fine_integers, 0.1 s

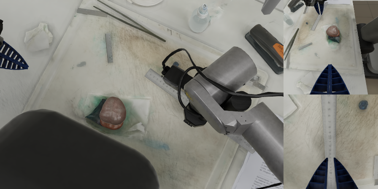R 330 -137 21, 0 1 -100, 98 -20 0, 14. L 225 256 153, 7 -74 -67, -100 -10 0, 0. Camera 118 -81 1069, 17 8 -98, 43 -90 0
33005,-13685,2149,-24305,-19878,-117,1358,22478,25586,15304,18240,-16498,8068,0

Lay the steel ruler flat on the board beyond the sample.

32479,-13561,1842,-24263,-19794,-43,2808,22486,25596,15295,18242,-16499,8054,0
